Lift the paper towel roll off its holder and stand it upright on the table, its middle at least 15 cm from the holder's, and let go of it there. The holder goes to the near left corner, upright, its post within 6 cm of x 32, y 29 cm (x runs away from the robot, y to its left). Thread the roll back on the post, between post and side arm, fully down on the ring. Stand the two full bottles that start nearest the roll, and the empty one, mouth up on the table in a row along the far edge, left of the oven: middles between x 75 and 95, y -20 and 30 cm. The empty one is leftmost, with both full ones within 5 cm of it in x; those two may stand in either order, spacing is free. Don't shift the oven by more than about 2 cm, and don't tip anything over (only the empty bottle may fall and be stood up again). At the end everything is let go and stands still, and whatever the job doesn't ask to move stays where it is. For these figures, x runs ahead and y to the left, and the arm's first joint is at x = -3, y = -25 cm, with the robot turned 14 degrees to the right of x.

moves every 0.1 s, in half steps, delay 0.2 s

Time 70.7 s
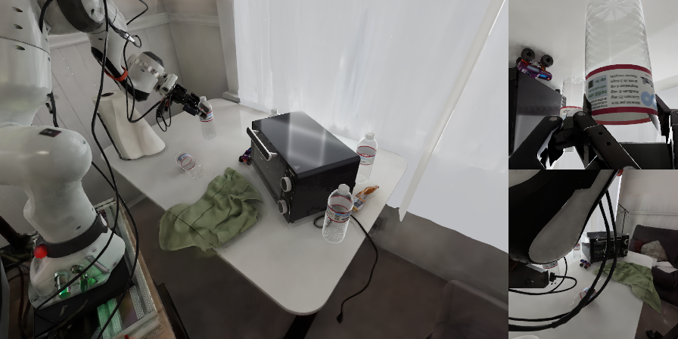C538 R443618504573568498501501600057e393504407

R511494515
R517488523
R538486544
R557486563502496500490
R568492577
R574506586500490500490
R575518594500484500490
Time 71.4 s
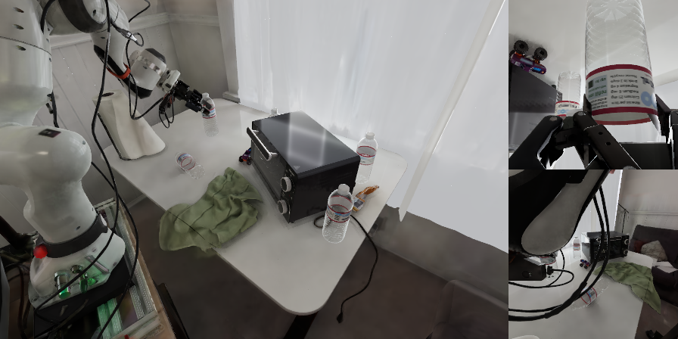C538 R449614508573568499501500600057e395506408

R571526599500478500490
R573530600502476500490
R573530602502474498490
R575528602504472498490
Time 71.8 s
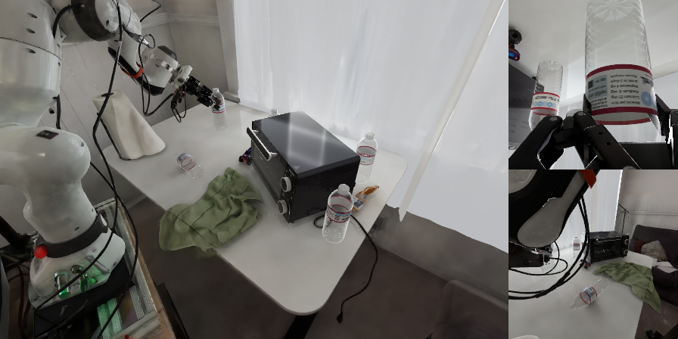C538 R458614517572569503494501600057e399511411

R575530604504472496490
R575532602504472496490
R569532597504474494490
R556528583504478494490
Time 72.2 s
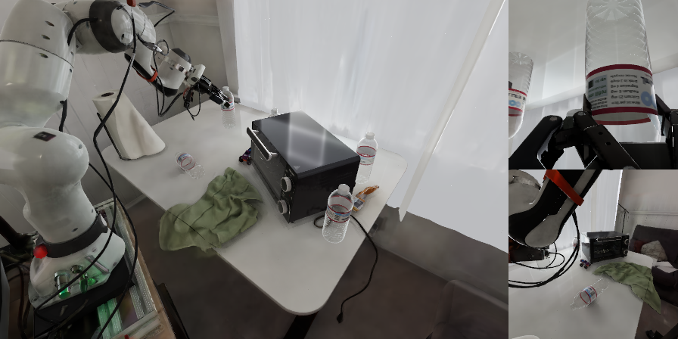C538 R468617527571570511483501599057e404519415

R546530574504480494490
R537530564504482494490
R529528557504484496490
R520530545504486496490
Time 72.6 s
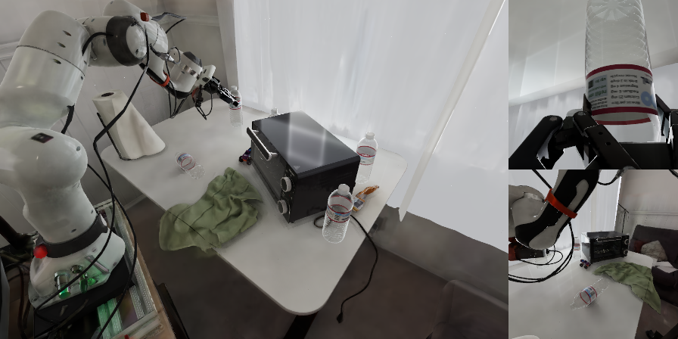C538 R475620535570569516476501597057e407526418

R514532537504488496490
R510532532504490496490
R507532528504492496490
R507524526504492496490
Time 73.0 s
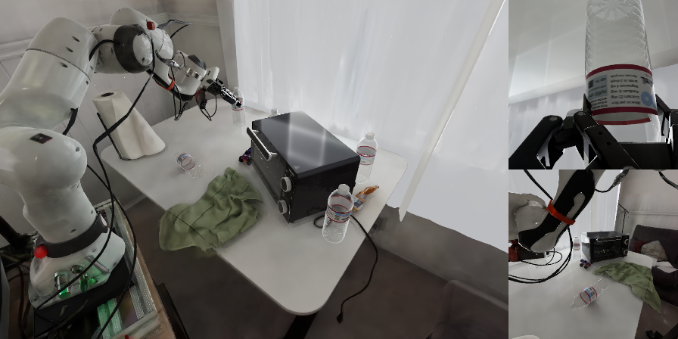C538 R477623537570569518473501596057e409531419

R507524526504492496490
R507524526504494496490
R509524524504494496490
R509522524504494496490
